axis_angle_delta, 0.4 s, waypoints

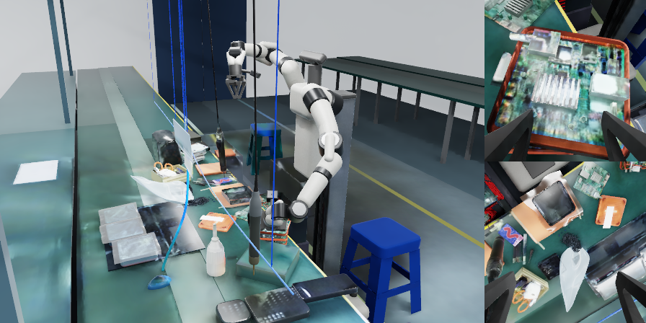R 294 -135 472, 2 21 -98, 51 84 19, 89. L 323 339 72, -33 -66 -68, -90 43 1, 59. Camera 917 1635 848, -32 -88 -34, -94 34 0

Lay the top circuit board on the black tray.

right position: 0.0 0.0 0.0; rotation: -0.57 0.80 -0.16 0.3
left position: 0.1 -1.4 1.3; rotation: 0.07 -0.17 -0.98 4.0; gripper: 6.0
